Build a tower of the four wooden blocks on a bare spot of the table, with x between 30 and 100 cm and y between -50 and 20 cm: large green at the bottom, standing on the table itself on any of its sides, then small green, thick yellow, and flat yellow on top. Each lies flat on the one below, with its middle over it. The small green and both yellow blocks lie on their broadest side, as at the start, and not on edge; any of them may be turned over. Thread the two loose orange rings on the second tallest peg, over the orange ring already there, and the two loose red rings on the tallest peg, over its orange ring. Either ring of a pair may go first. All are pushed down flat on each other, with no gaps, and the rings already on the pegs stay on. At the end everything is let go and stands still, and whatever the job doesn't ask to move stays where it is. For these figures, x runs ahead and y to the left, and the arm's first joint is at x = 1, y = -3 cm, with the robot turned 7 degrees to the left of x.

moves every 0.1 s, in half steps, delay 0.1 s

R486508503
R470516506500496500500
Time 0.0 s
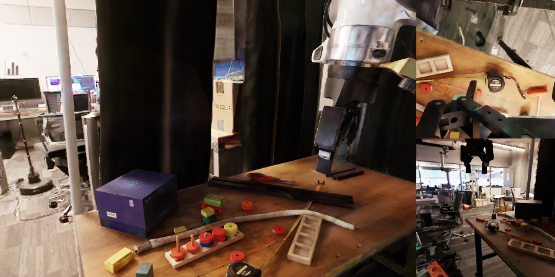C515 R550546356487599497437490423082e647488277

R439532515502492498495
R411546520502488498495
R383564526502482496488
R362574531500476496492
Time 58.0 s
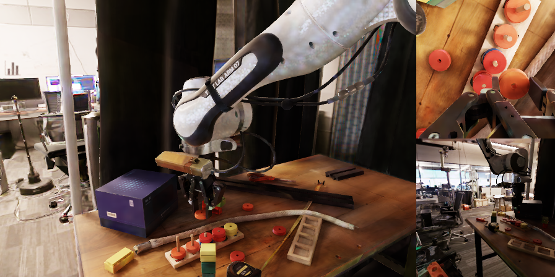C515 R492596410498600497417500556035e573483336

R489512483506502496490
R498510498506502496490
R502504506506502496490
R503500510506504496490
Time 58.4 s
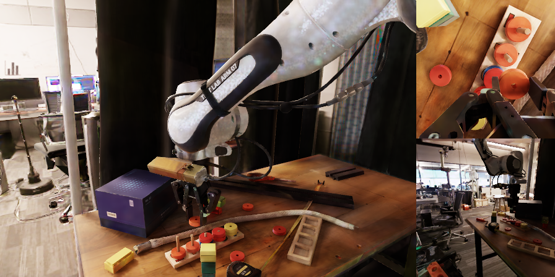C515 R490598407498600497417500555035e572483335

R503500510506504496490
R503500510506502496490
R503500510506502496490
R502500508
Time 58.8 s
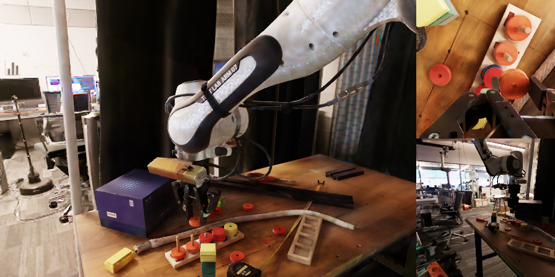C515 R490598407499600499417500556035e572483335

R502500506
hold
hold
hold
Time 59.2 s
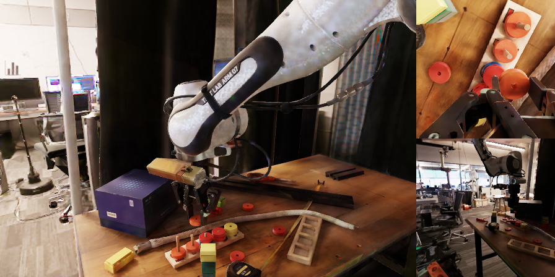C515 R490597408500600500417500556035e572483335

hold
hold
hold
hold
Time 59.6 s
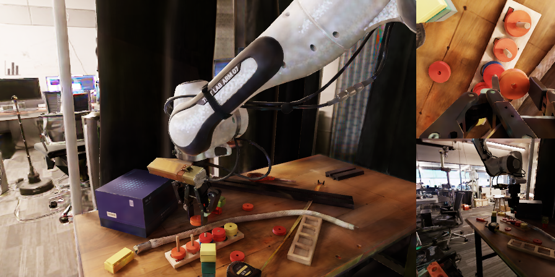C515 R490598408500600500417500556035e572483335

hold
R496504494
R495506488
R493510482
R493512480
R493514478
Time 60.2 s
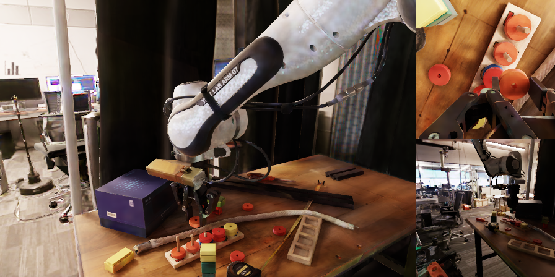C515 R489598406500600500417500556035e572483335

R493514478
R493516478
R493516478
R495518482
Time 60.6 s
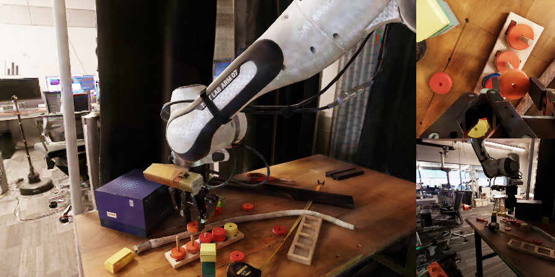C515 R488600403500600500417500556035e572483334

R497520488
R498516494
R498512498
R498510498
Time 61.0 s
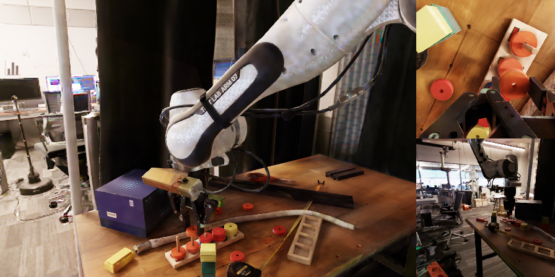C515 R488602402499600500417500556035e571483334

R498508500
R498508500
R498508500
R498508500
R498506502
R498506502
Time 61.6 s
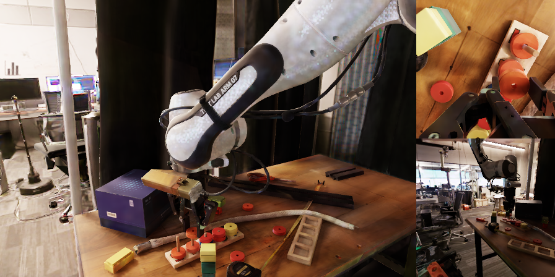C515 R488602401500600500417500556035e571483334

R500504504
R500502506
R500500506
R498500504
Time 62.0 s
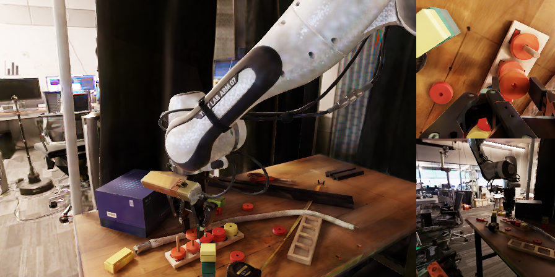C515 R488603401500600500417500556035e571483334

R498502504
R498502504
R496502504
R496502504
R496502504
R496502504
R496504502
R496504502
